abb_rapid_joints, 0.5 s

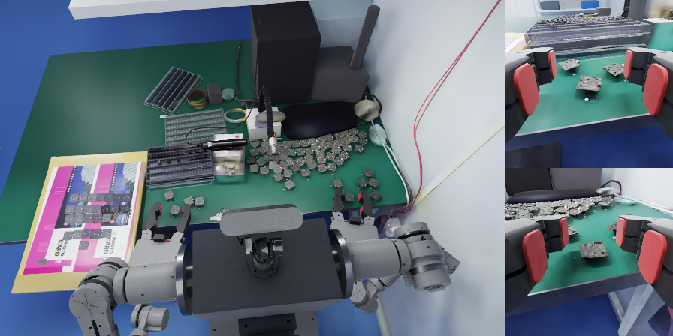R joints -93 56 147 99 -75 -130 -52, 375 -434 45, 94 -26 -24, -27 -96 -1, 82. L joints 140 96 -79 -104 12 -19 4, 385 345 59, 95 -17 -25, -19 -98 -6, 106. Camera -160 24 1284, 50 -3 -87, -10 -99 -2
T_ROB_R: MoveAbsJ [-92.9,55.5,147.2,99.2,-75.0,-129.7,-51.9], vmax, fine, tool0;
T_ROB_R: g_MoveTo 82.1;
T_ROB_L: MoveAbsJ [139.6,96.4,-78.9,-104.5,12.1,-19.2,3.6], vmax, fine, tool0;
T_ROB_L: g_MoveTo 106.0;

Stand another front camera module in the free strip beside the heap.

T_ROB_R: MoveAbsJ [-92.8,53.8,145.4,107.8,-82.1,-132.6,-60.8], vmax, fine, tool0;
T_ROB_R: g_MoveTo 105.7;
